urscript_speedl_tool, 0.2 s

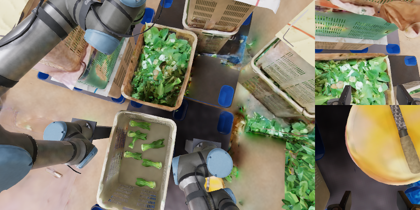R 187 1042 -463, 7 100 -2, 86 -7 -51, 66. L -132 508 451, -22 84 49, 34 -41 85, 65. Camera 1533, -6 98 18, 100 6 0

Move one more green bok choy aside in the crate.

speedl(in_tool([-0.082, -0.217, -0.104, -0.21, -0.10, 0.70]), a=5) # right
rq_move(64) # right
speedl(in_tool([0.000, 0.000, 0.000, 0.00, 0.00, 0.00]), a=5) # left
rq_move(64) # left
